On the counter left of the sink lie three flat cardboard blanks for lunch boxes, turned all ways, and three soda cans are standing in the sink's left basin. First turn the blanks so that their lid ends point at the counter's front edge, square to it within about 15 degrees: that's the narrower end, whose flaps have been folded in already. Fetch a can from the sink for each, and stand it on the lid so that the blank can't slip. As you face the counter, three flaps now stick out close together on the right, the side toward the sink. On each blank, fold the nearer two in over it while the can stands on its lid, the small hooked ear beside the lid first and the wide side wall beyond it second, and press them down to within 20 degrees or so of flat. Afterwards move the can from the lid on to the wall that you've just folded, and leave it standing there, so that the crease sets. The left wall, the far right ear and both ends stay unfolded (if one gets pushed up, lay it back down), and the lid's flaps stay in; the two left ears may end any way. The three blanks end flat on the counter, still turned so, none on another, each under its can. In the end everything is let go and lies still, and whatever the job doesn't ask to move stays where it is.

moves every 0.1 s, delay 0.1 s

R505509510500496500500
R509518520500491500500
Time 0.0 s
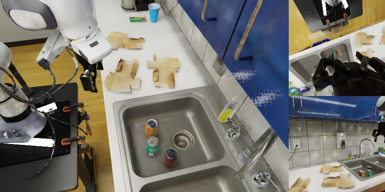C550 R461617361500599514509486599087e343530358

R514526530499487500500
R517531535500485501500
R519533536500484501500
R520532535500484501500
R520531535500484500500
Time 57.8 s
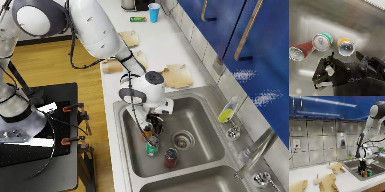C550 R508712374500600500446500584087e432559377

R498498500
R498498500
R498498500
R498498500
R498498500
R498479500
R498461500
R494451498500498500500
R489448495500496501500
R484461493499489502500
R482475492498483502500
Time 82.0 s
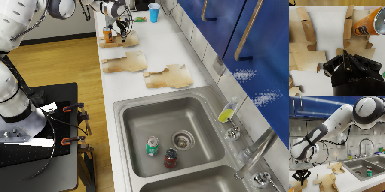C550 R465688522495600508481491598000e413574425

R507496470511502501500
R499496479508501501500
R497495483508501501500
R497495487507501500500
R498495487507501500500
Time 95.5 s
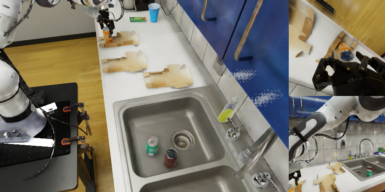C550 R438678534503600503427500568087e400566428

R499500499500500500460
R499500499500500500460
R499500499500500500460
R500500499500500500460
R500500499500500500460
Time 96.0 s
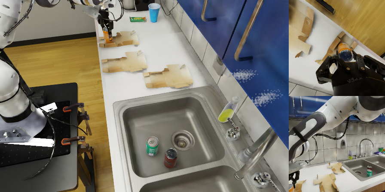C550 R437678534503600503427500568058e400566428

R500500499500500500460
R500500499500500500460
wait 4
R500488499
R500476499
R510469501
R519463502
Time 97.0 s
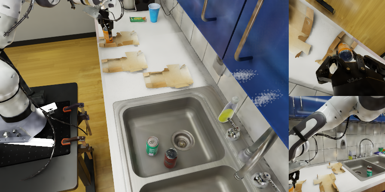C550 R437677535503600504427499568058e400566428

R531469503
R540477504
R545487503
R547494504
R548500503
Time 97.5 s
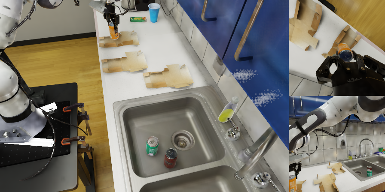C550 R450669534504600503428500570058e403567426

R547501503
R544501502
R539499503
R532497503
R520501505
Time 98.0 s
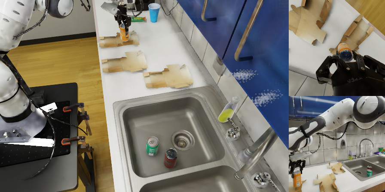C550 R467671532503600503429500570058e410574427

R509505507
R502508507500497501490
R499508507
R499506507
R499504508
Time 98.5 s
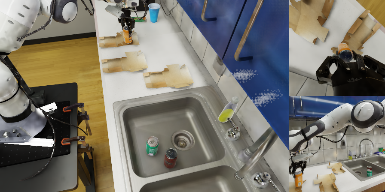C550 R471674531503600503429500570058e412579428

R499503508501497500490
R499501508501497499490
R500500509501497499490
R500500509501497499490
R500500509501497499490
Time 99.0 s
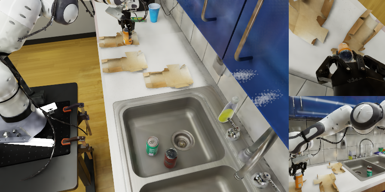C550 R471677531502600502429500570058e412581428

R500500509501497499490
R500500509501497499490
R500500509501497499490
R500500509501497499490
R500500508501497499490
R500500507501498499530
R500500505501498500530
R500500503501499500530
R501500501500500500523
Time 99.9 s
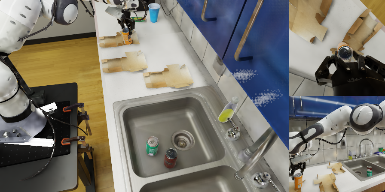C550 R470677533503600503427500568069e411582430

R502500499500500500514
R501500498500500500506
R500500498
R499500498
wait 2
R499500498
R499500498
R499500498
R499500498
R499500498
R499499498
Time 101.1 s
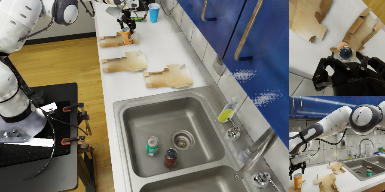C550 R471678534503600503427500568087e411583430

R499498499
R499498499
R499497499
R499497499
R499498499
R499498499
hold
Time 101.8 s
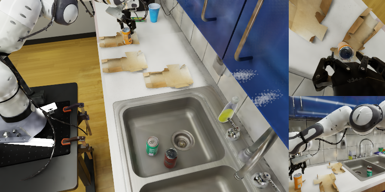C550 R471678534503600503427500568087e411582430

hold
hold
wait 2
R499479499
R499458498
R501455485499501500500
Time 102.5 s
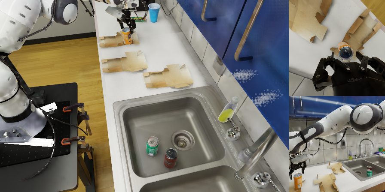C550 R471675534503600504427500568087e411581429

R502459471498502501500
R504478457498503502500
R505493449498503502500
R505502446499503502500
R504505447499503501500
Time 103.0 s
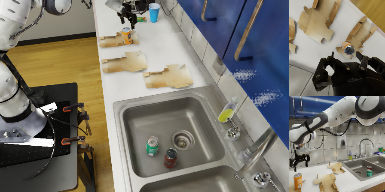C550 R474664524503600503429500570087e411569423

R504504448
R504503449500502500500
R504501450501502500500
R505501450501503500500
R507500450
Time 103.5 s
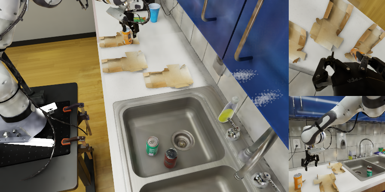C550 R477667505502600502432500573087e411557413

R508500450500503500500
R509500451
R510500452501503499500
R510500453501503499500
R510499453501503499500
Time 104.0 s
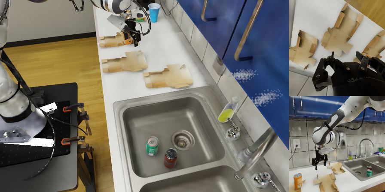C550 R480669487501600501435500576087e410550405

R511499454
R511498455501503499500
R512499455501503499500
R512499456501503499500
R513499456
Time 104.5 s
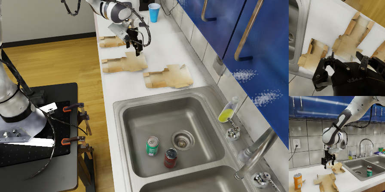C550 R483671468501600501438500579087e409544397

R513498457501502499500
R514498457502503499500
R514498457502503499500
R515498457501503499500
R515498457
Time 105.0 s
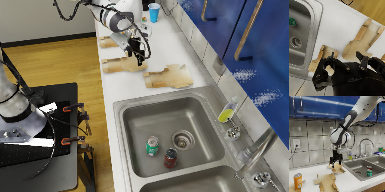C550 R486672452500600501441500581087e408541391

R516498458501502499500
R516499459501502498500
R517500459502503498500
R517500459501503498500
R517501458501502499500
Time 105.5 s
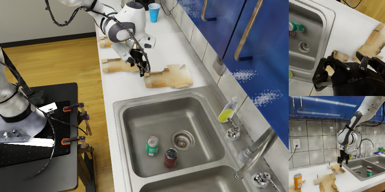C550 R490674432500600500445500583087e407539385

R517501458501502499500
R518502459501502498500
R518503459501502498500
R518504459501502498500
R519504459501503498500
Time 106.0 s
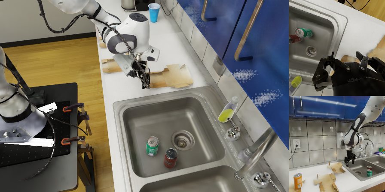C550 R493677414500600500448500586087e408538381

R520505459501503498500
R520506459501502498500
R521508459501502498500
R522510459501502499500
R523512459501502499500
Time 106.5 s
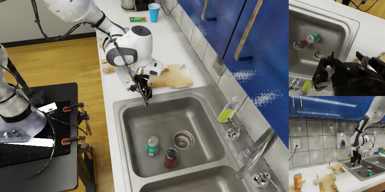C550 R496680397500600501452499588087e410538376

R524514459500502499500
R525516459500502498500
R526517459500502498500
R527518459500502498500
R528518458500502499500
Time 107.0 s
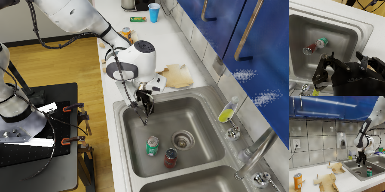C550 R499684380499600501455499590087e413540372

R530518457500502499500
R531517457500502498500
R532517459500502498500
R530516463
R529514469500501499500
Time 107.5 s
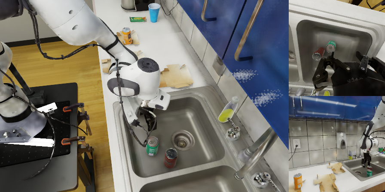C550 R501689364499600501459499591087e418543367

R527511480
R526509484499501498500
R524508486
R523508486
R523507486
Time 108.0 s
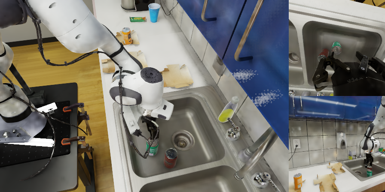C550 R504692356499600501461499592087e421545365

R523507486
R523507486
R523507487500500499500
R522507487
R521506490
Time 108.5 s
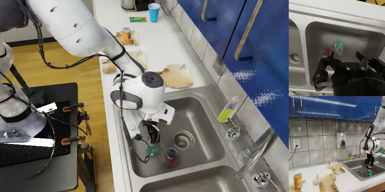C550 R505693353499600501462499592087e422546363

R520505492
R520504495
R519503496
R519503497
R518503497
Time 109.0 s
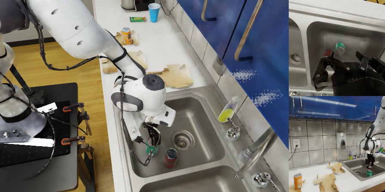C550 R506694351499600501462499593087e423547363

R517503497
R513502497
R509500498
R504499500
R500497501
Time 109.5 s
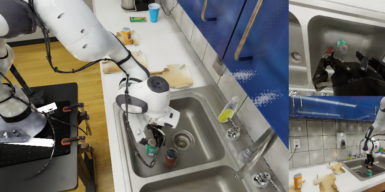C550 R510696350500600501461499592087e426550363

R498497502
R497498501
R497498501
R497498501
R497498500
